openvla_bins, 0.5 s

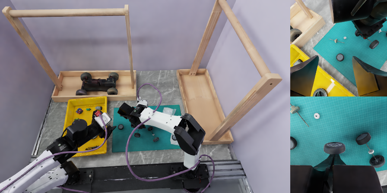R -34 168 964, 8 13 99, 99 14 -10, 1. L -175 127 825, 63 -41 66, 68 69 -23, 66. Camera 972, 1 -57 -82

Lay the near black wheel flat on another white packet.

146 116 137 99 132 151 0 175 132 133 144 141 124 192
